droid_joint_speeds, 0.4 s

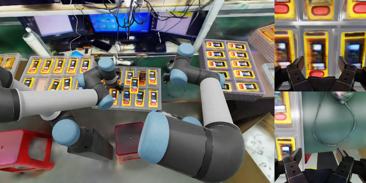R joints -200 -114 140 -116 -90 -15, 310 -276 139, 0 0 -100, -8 -100 0, 68. L joints -237 -98 141 -132 -90 -51, 291 105 76, -1 0 -100, -9 -100 0, 68. Camera -171 -40 925, 48 -1 -88, -3 -100 0

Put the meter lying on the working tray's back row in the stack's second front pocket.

[0.00, 0.00, 0.00, 0.00, 0.00, 0.00, 0.20, -0.07, 0.50, -0.55, 0.05, 0.00, -0.07, 0.20]
